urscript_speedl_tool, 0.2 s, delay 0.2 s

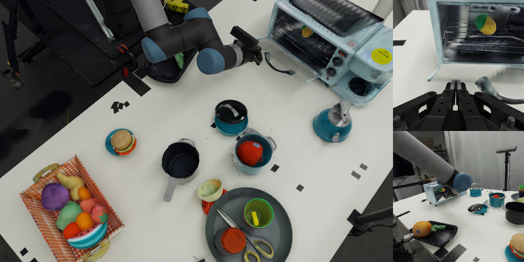R 213 867 768, 62 50 60, 70 0 -72, 1. Camera 971, 0 89 46, 100 0 0

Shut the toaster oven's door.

speedl(in_tool([0.099, 0.001, 0.084, 0.00, 0.00, 0.00]), a=5)
rq_move(255)
